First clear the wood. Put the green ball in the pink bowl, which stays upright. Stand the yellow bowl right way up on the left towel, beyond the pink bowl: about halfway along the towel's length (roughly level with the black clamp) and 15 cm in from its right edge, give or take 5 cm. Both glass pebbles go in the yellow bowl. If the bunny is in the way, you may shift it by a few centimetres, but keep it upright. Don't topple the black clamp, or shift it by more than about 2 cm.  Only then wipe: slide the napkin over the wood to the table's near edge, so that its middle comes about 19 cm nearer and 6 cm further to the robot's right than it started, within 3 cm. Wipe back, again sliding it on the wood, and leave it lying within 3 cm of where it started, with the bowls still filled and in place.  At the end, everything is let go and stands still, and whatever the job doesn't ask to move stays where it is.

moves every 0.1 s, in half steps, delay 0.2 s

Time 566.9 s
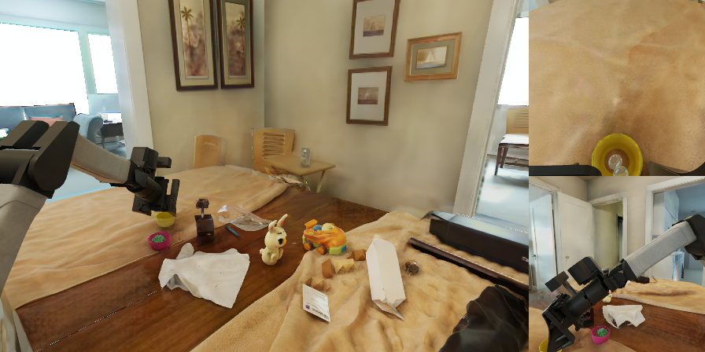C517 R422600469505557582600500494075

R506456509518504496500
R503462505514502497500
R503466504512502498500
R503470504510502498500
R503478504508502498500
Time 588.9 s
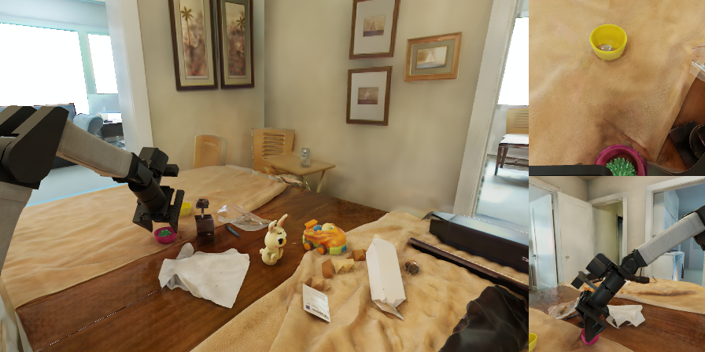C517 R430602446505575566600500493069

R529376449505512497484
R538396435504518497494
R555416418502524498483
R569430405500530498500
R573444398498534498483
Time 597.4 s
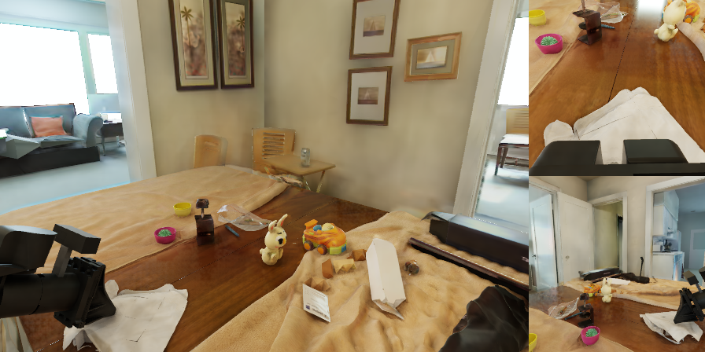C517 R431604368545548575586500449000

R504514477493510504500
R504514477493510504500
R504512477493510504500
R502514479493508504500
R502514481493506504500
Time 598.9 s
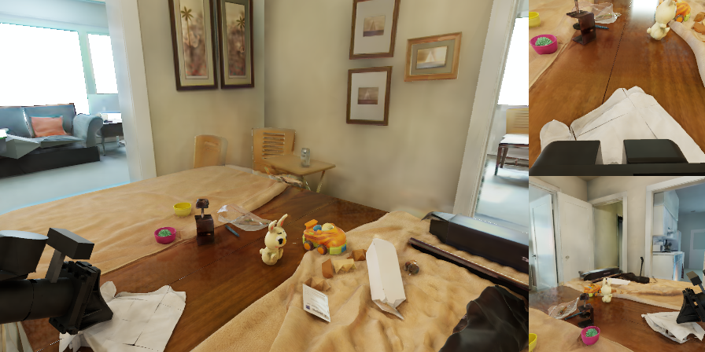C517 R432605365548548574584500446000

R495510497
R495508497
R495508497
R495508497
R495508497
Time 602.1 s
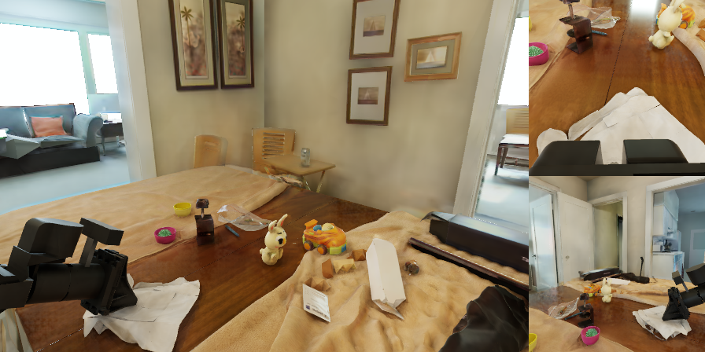C517 R439605376549548573584498445000

R527504546
R527504544497500505500
R525504544497500507500
R525504544497498507500
R525504544497498507500
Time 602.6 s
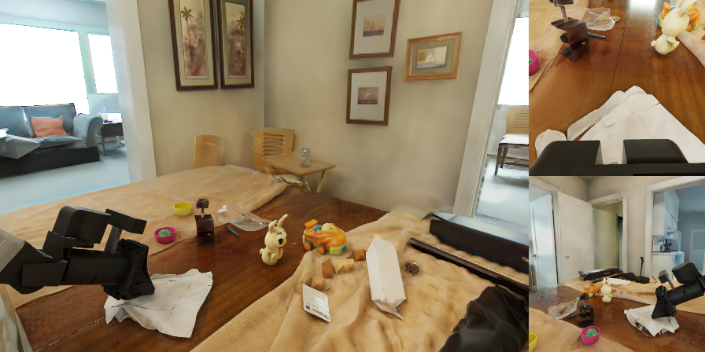C517 R445605385548551571583497445000

R525504544499498506500
R523504544
R524504546
R524504546
R526504548
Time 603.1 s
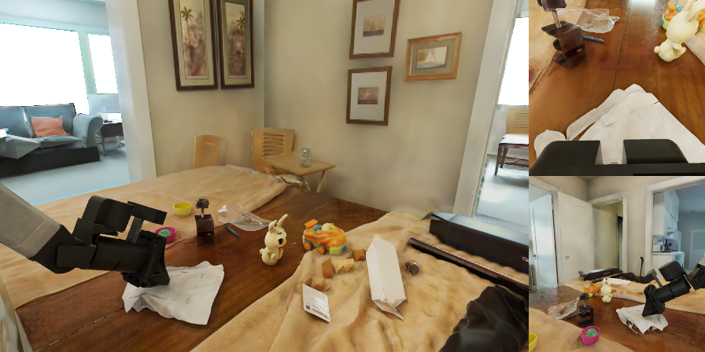C517 R450605392548554569583497445000

R526504548
R526504550
R517504535
R515506534
R514510530
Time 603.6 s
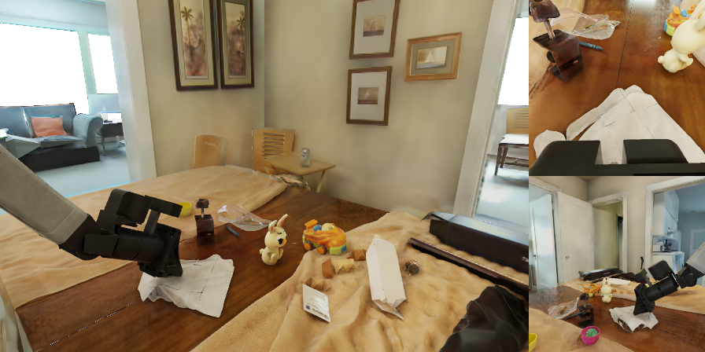C517 R455605400547555569583497445000

R517508535
R512508528
R509510523
R509510523
R511508526
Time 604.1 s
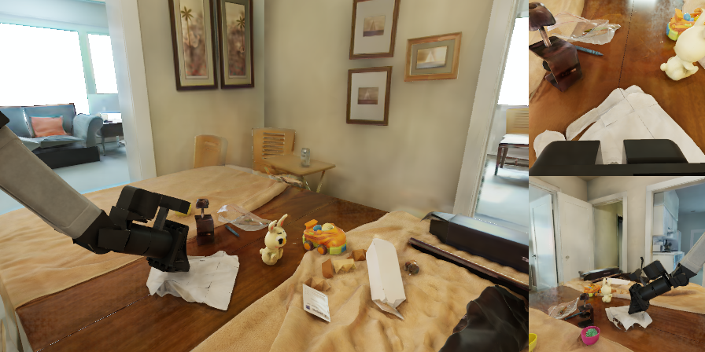C517 R458605404547555569583497445000

R511510526
R511510526
R509510523
R505510517
R505510513
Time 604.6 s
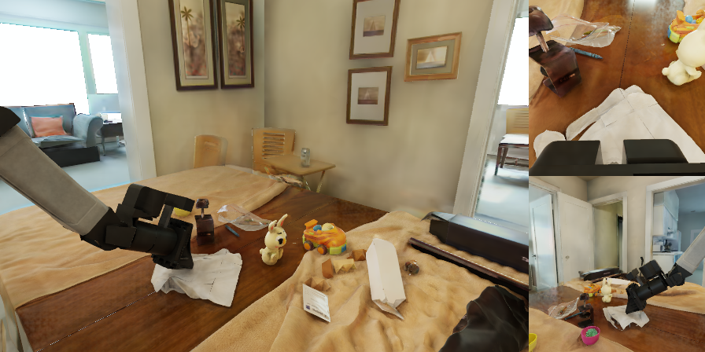C517 R459605407547555569583497445000

R502510512
R502508512
R502508512
R502508512
R502508512
R502508512
R502508512
R502508512
R502508512
R502508512
R502508512
R502496512
R502486510
R502468510503498504514
R502454508504498501506
R502430510506498501509
R499410516510498500500
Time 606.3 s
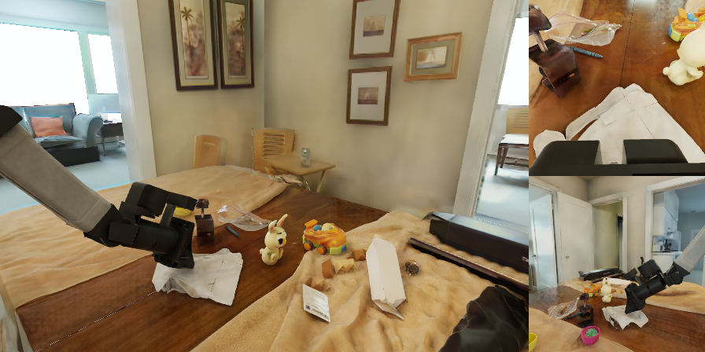C517 R460605406547557567583497445005

R504388522513500495514
R510366531521500492505
R510346531526500489519
R522348547533500483515
R528358560539500480509
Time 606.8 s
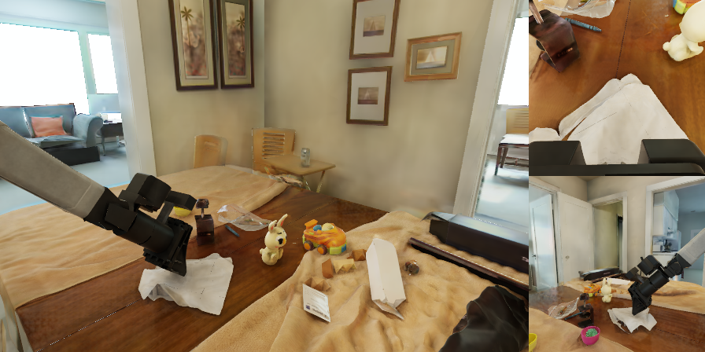C517 R455604398540571558584497446018

R534376569543500479500
R526364558541500480500
R529362562543500479514
R534358569546500476514
R540364578550500474509
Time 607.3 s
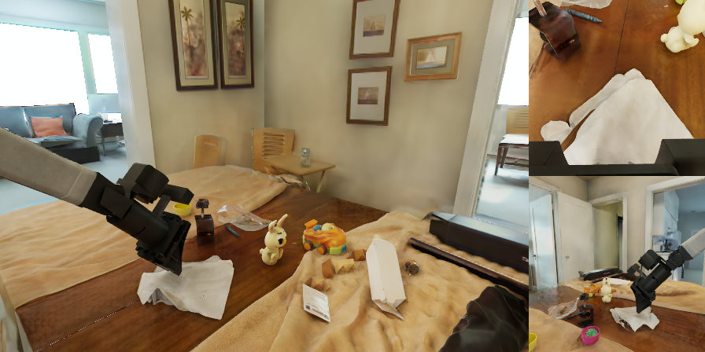C517 R452600394537576553584497446033

R540372580550500474500
R540374580548500474500
R541374582550500474500
R540380578548500474500
R524386550537500480500
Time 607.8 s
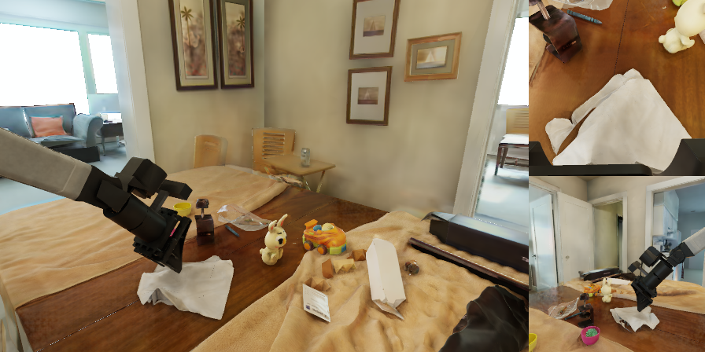C517 R452598394537576553584497446045

R507396523526500489500
R494402499515500495514
R482412479504500501514
R475428468499500504523
R472440463493502507512
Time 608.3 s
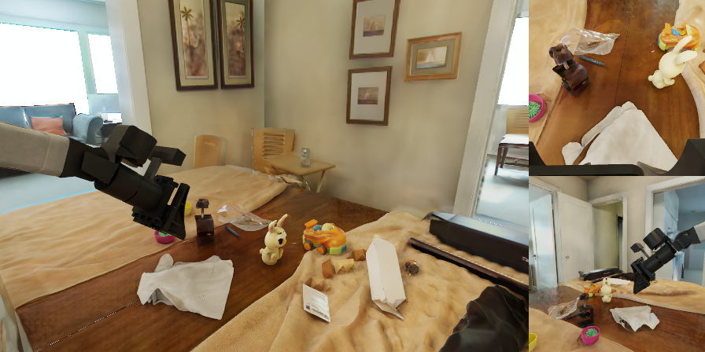C517 R454578397543565563584498446056

R479466476495502507509
R490484492
R499500504
R505502513
R508494519507500496500
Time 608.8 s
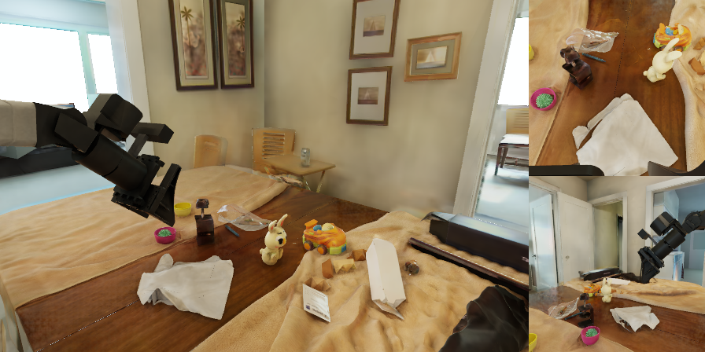C517 R449568390540570560584498445074

R511492522509500496500
R511492522509500496500
R511492522509500496500
R511492522509500496500
R510494520507500496500
R507496515
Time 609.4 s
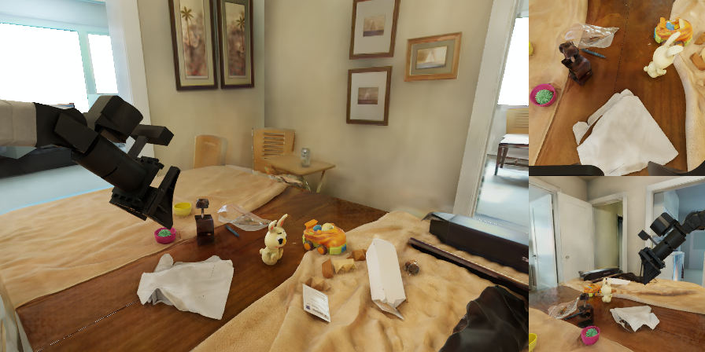C517 R449568389540570559584499445074

R504502509
R501502504
hold
hold
hold
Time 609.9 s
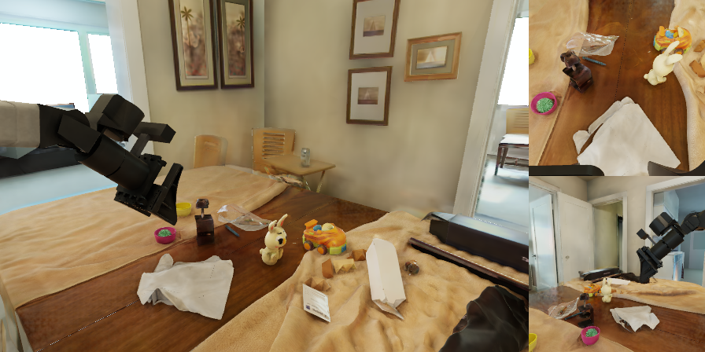C517 R450568392541568561584499445074

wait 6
R504518501505500495485
R509534506513500491485
R514548509518500488480
R516540511523500483492
R525518522532500477476
R530504529538500474494
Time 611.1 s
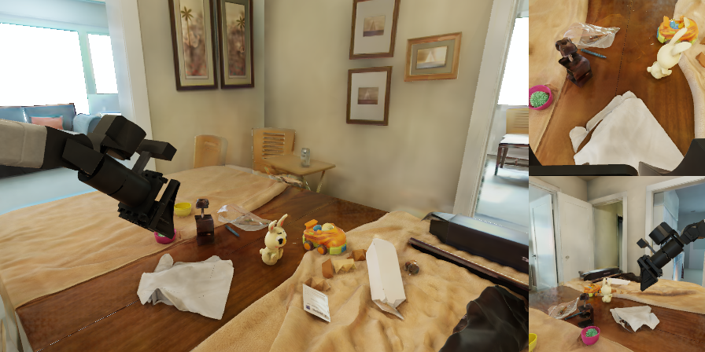C517 R450578392541568561584499445045

R533502530538500474477
R534502528538500474494
R536506526536500475480
R537512523534502475500
R534516518523502481490
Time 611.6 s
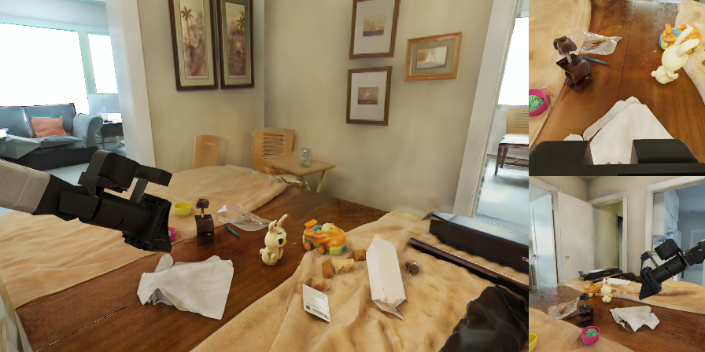C517 R451587395545554571584501446009

R529516513514502487500
R525510511506502491500
R522516506501502494500
R516528499496502499500
R513534493492500500500
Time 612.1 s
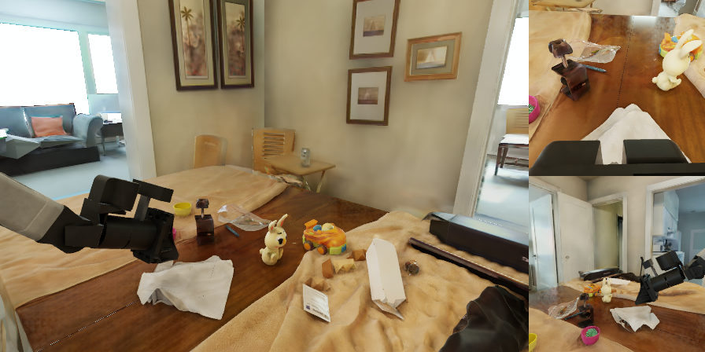C517 R454594398548546575584501446000

R513530493492500500500
R513526493492502500500
R513522493494502499500
R515520495494502499500
R516516497
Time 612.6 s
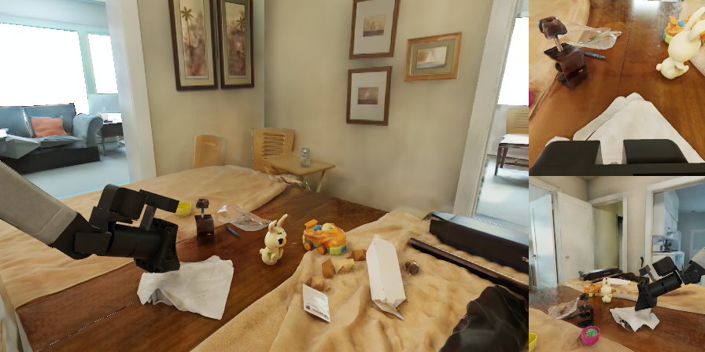C517 R454601398546552572584501446000

R518514496496502499500
R518508498
R518508498495502497500
R516514497494502499500
R515518493492502500500
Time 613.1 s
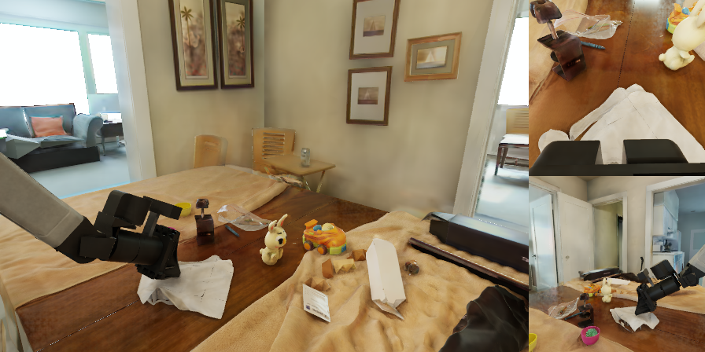C517 R454605398545554571584501446000

R512518489492502500500
R510518488492502500500
R509518486490502500500
R509518486490502500500
R509518484490502502500
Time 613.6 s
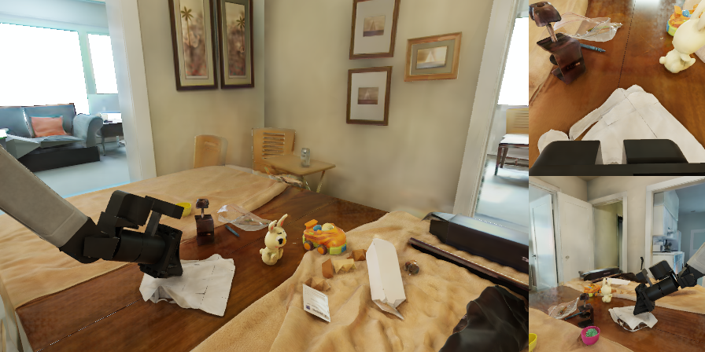C517 R455605399545553572584501446000

R509518484490502502500
R507518484490502502500
R505518483490502502500
R503518483492502502500
R501516484492502502500
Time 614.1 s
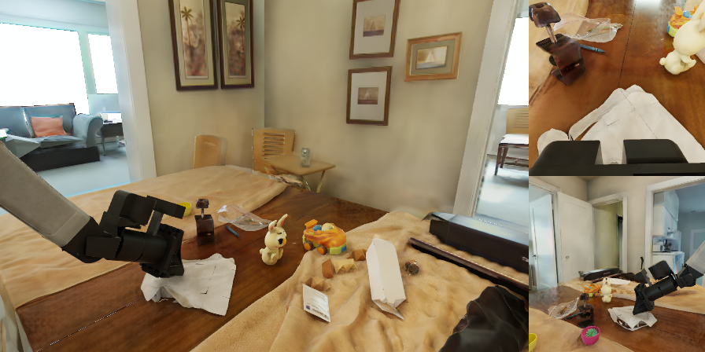C517 R455605400545553572585501447000

R499516484492502502500
R499516484492504502500
R499516486493504504500
R499516486493504504500
R497516486493504504500
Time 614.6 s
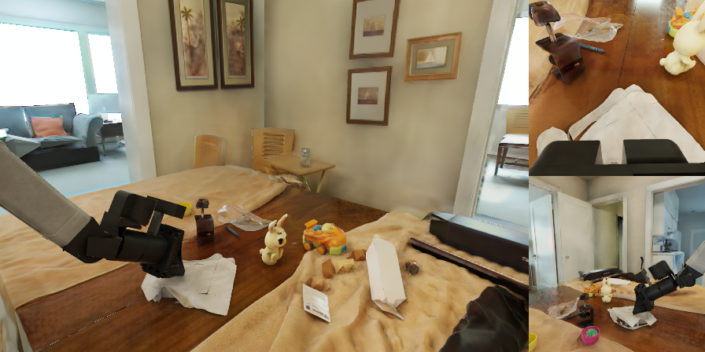C517 R456605400545553572585500447000

R497514486493504504500
R497514486493504504500
R497514486495502503500
R497514486495502503500
R498514488495502503500
R498514488495502503500
R498514488495502503500
R498514488495502503500
R498514488495502503500
R502514498495502503500
R506512509
R510512520
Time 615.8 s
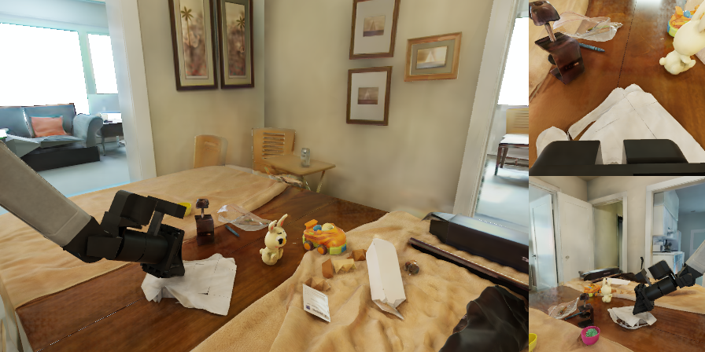C517 R456605399544554572585500447000

R509512527496502501500
R504512532
R501512535
R493512528
R489512529
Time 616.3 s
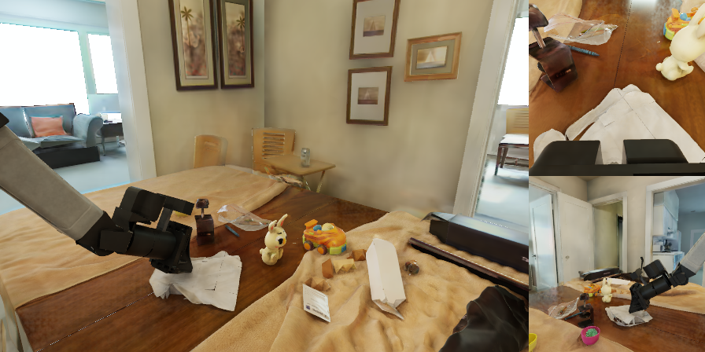C517 R460605403547554569583498445000

R487510529501496504500
R486510531501496504500
R483510528503494505500
R479510529503492505500
R480510531503492505500
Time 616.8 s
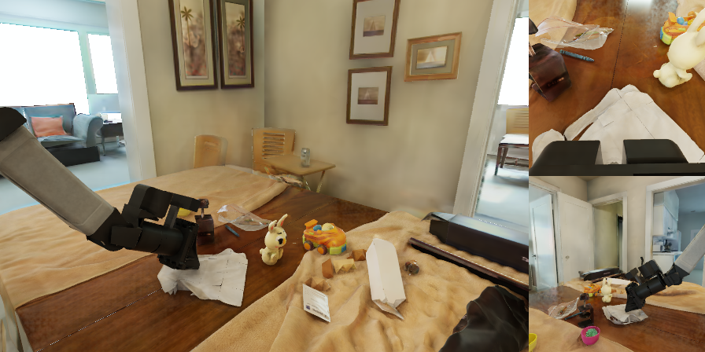C517 R463605406550554568582497443000

R480510535503492505500
R481510536503492505500
R476510531504492507500
R473510526504490507500
R470510522504490507500
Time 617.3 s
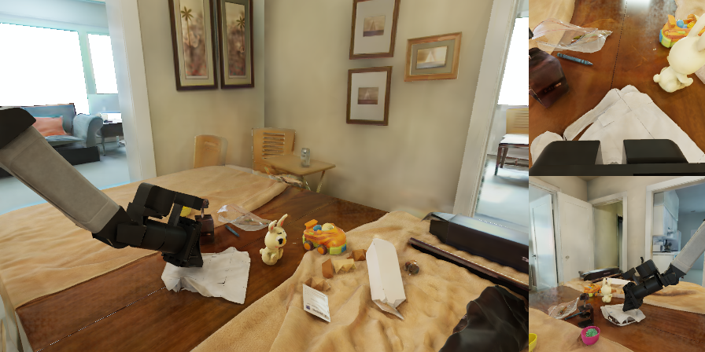C517 R465605408551554567582496442000

R470510522504490507500
R470508522504490507500
R470508522504490507500
R470510522504490507500
R470510522504490507500
R470510522504490507500
R470508522504490507500
R470510522504490507500
R470508522504490507500
R470508522504490507500
R467508521504490507500
R467506521504490507500
R465504519504490507500
R463502518504490507500
R461500518504490507500
R460500516504490507500
R460500516504490507500
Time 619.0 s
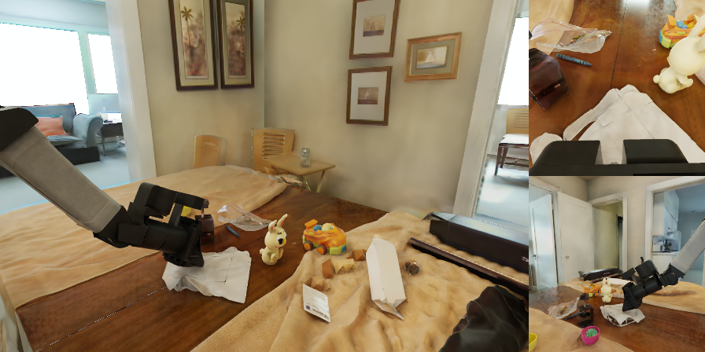C517 R465605408551554567581495442000

R460500516504490509500
R460500516504488509500
R460500516504488509500
R460490516504488509500
R462480516504490509500
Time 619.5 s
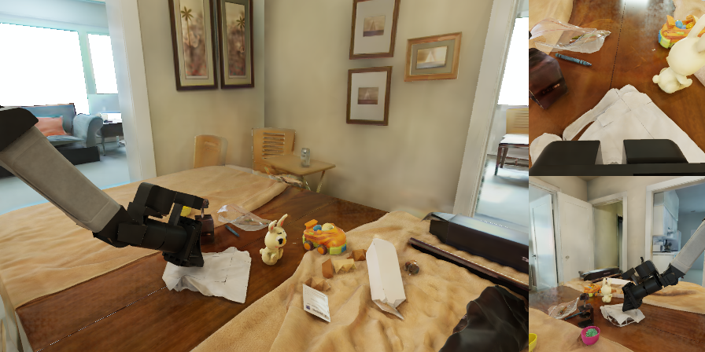C517 R465605408552554567581495441000

R466472515504490507500
R471462516505490507500
R479450518509492504500
R484438522511492502500
R489424527514492499500
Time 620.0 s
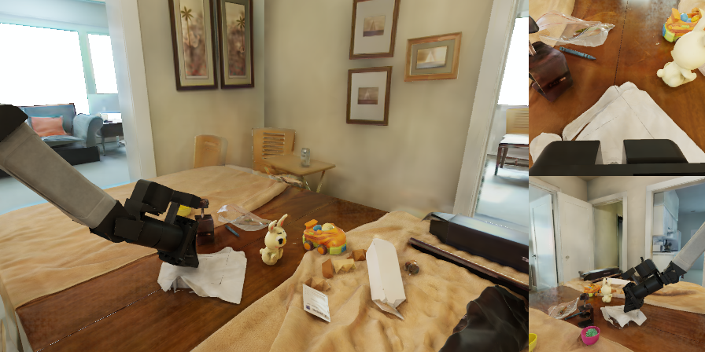C517 R462605407549558565582495442000

R495408534518492496500
R500390541523492493500
R505374548529494490500
R513352555534494487500
R516358560536494487500
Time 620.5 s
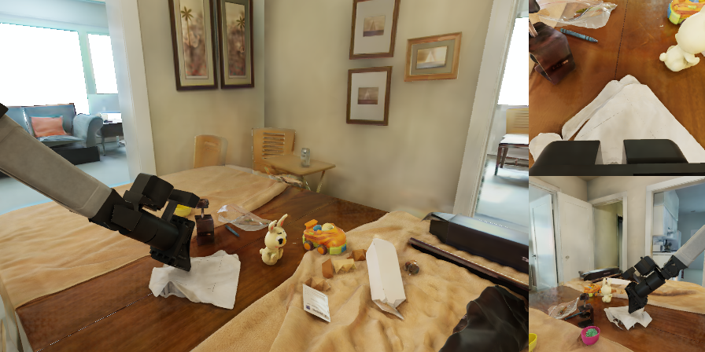C517 R458604403545567559582495443000

R516352562538494484500
R516352558536494485514
R515366554536494485505
R515356554538494484505
R515362554536494485505
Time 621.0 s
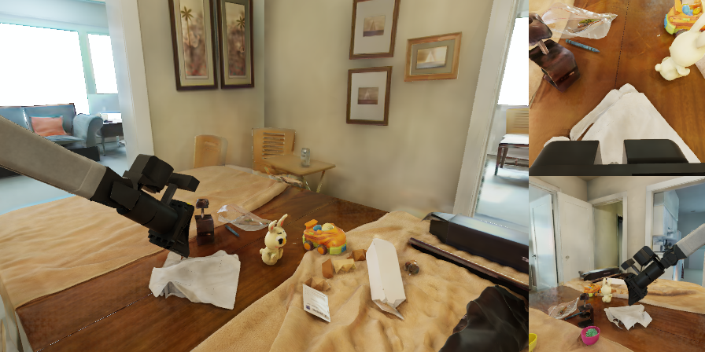C517 R458595403544568558583495444005

R515360554534496487515
R515362556536496487523
R515366552534496487513
R512370551534494487523
R512370551534494485512
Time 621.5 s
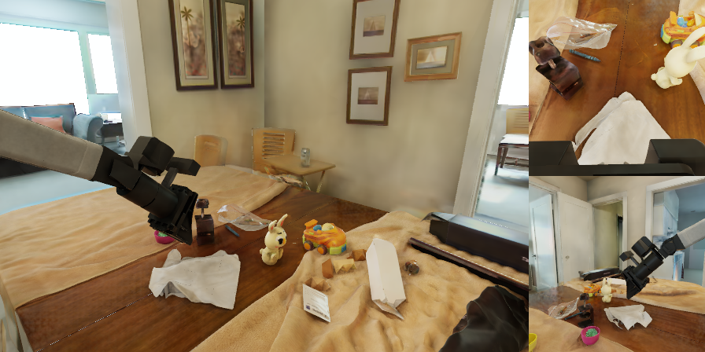C517 R458587404543570558583496444027

R512370551534494485524
R514370550534496485512
R514370550534496485523
R514372550534496485512
R512386549534496485509
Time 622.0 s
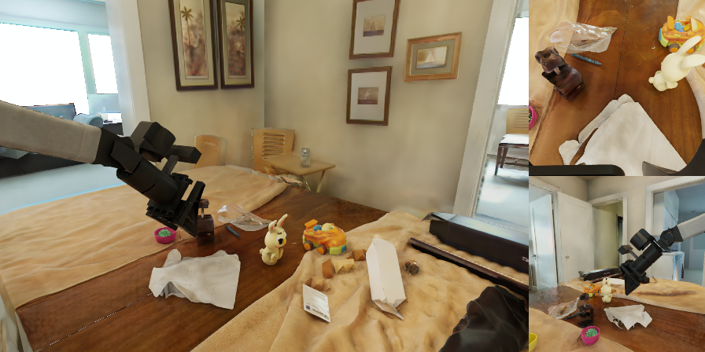C517 R458580404542572556583496444063

R512398549534496485500
R512408549536496485500
R514408550536496485500
R517404554538496484500
R517404554538496484500
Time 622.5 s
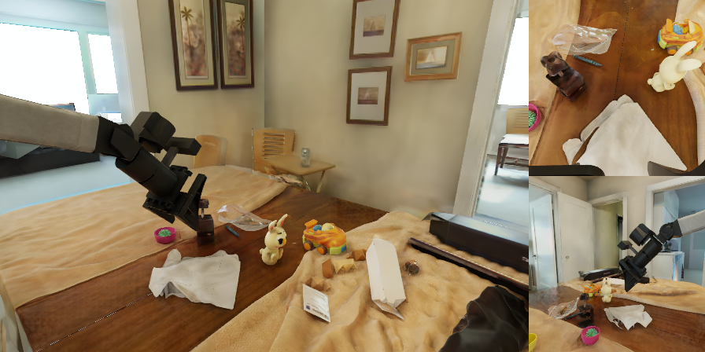C517 R458577403541573555583495444074

R516410552538496484500
R515424544532496485500
R516442540528498486500
R517460535522498487500
R516474527516500491500
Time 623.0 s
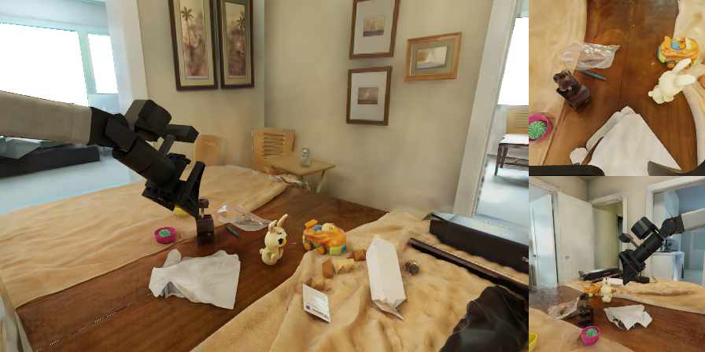C517 R458569406542567561583498445074

R512482520511500494500
R509488513507500495500
R505494507
R503500504
hold
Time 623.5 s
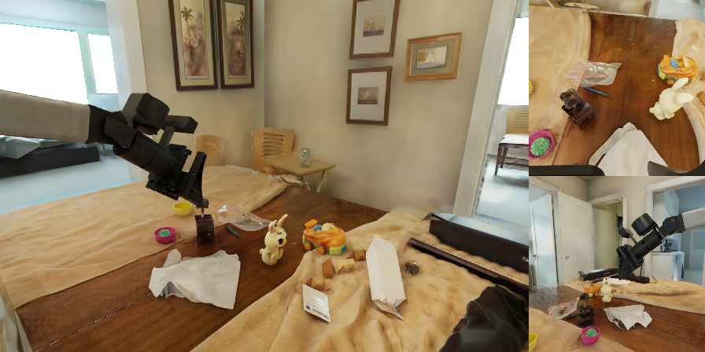C517 R460565410544560566584499445074

R500506498
R499508496
R499508496
R499508496
R499508496
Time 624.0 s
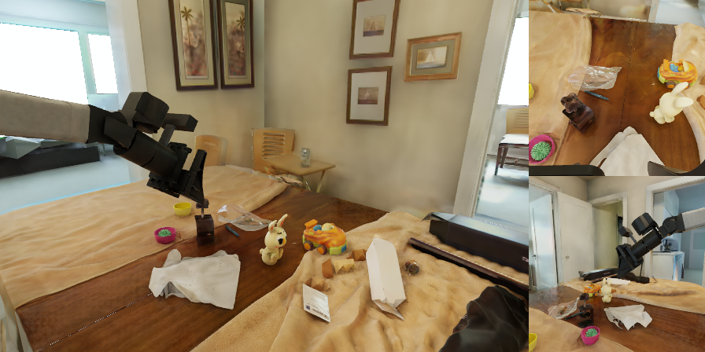C517 R460564411545559567584499445074

R499508496
R499508496
R501508496
R499508496
R499508496
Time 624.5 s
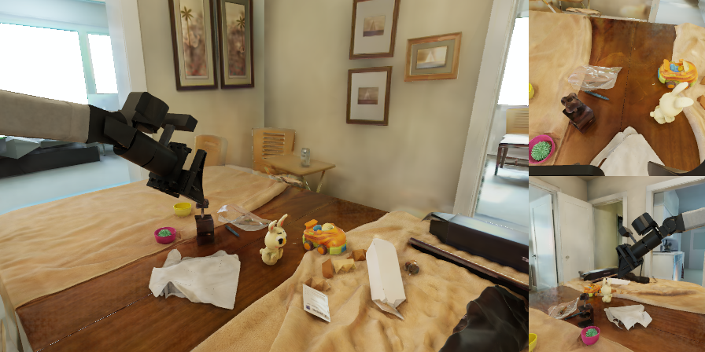C517 R460564411545559567584499445074

R499508496
R499508496
R499506496
R499506496
R499506496
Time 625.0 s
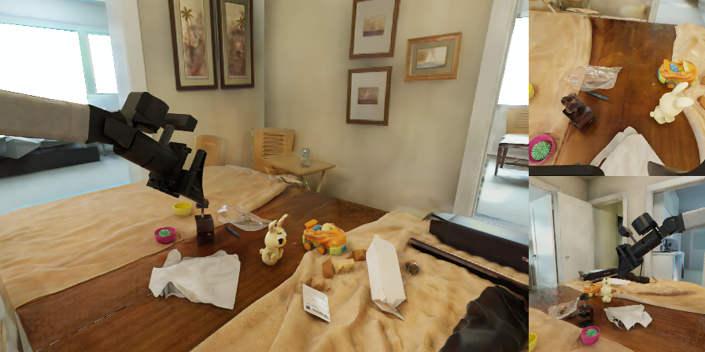C517 R460564411545559567584499445074

R499506496
R499506496
done
